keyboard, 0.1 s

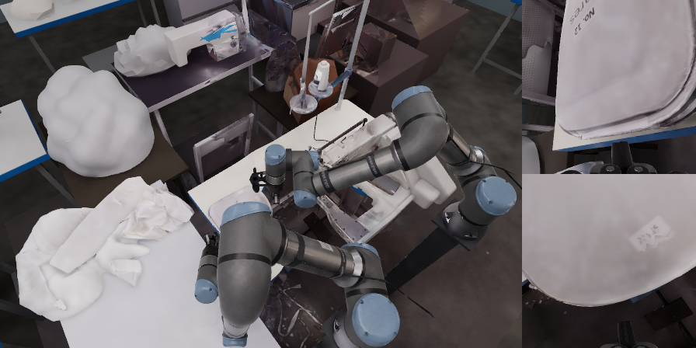R 52 1132 664, 3 100 -4, -5 4 100, 0. L -200 1150 514, -5 50 87, 33 83 -45, 3. Camera 1201, -1 81 58, 100 1 0

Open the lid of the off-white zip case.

R> f1 w1 L> f2 x1
